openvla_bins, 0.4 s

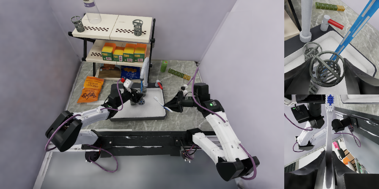R 135 61 667, -88 0 48, 32 73 60, 13. L -23 -17 808, 72 -52 45, 68 44 -59, 57. Camera 864, 2 -51 -86

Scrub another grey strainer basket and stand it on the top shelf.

76 133 158 136 125 115 0 136 114 132 124 130 124 47
